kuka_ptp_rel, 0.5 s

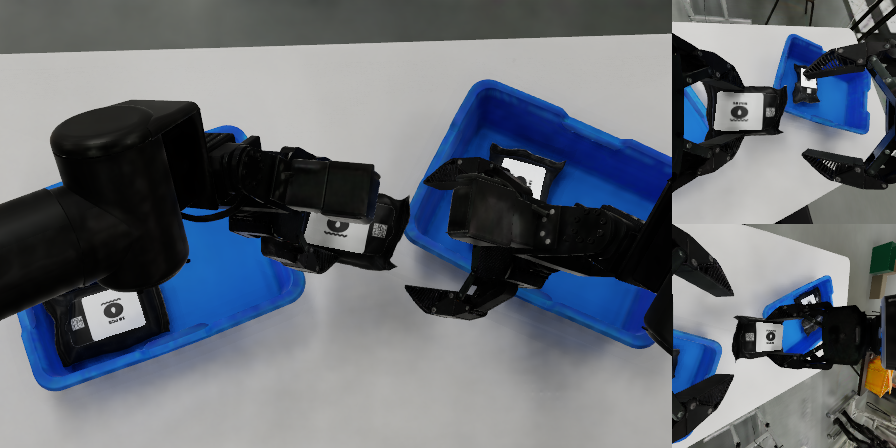R joints -34 -48 60 -105 -16 26 26, 420 -58 196, 30 62 -73, 95 -21 21, 103. L joints -64 34 -89 -89 9 29 -40, 446 21 169, 10 -44 -89, -96 21 -21, 65. Camera 138 27 1024, 34 -1 -94, -3 -100 0

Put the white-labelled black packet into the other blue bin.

R: PTP_REL {A1 -0.94, A2 2.52, A3 0.77, A4 2.21, A5 1.09, A6 1.27, A7 0.53}
R: GRIP(102.7)
L: PTP_REL {A1 -0.25, A2 0.02, A3 -0.29, A4 -0.11, A5 0.29, A6 0.07, A7 0.18}
L: GRIP(52.1)
